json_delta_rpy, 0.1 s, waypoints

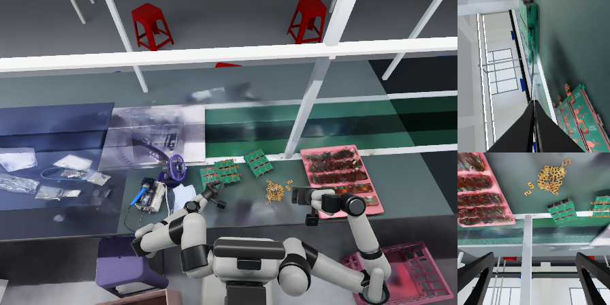R 277 -243 338, 54 1 -84, -3 100 -1, 89. L 431 117 58, 76 -63 -19, -8 21 -97, 1. Camera -115 40 1259, 52 3 -85, 5 -100 -1

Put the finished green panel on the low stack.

{"left": {"position": {"x": -16.5, "y": 72.5, "z": -3.9}, "rotation": {"roll": 4.1, "pitch": 1.6, "yaw": -6.0}, "grip": 0.00}}
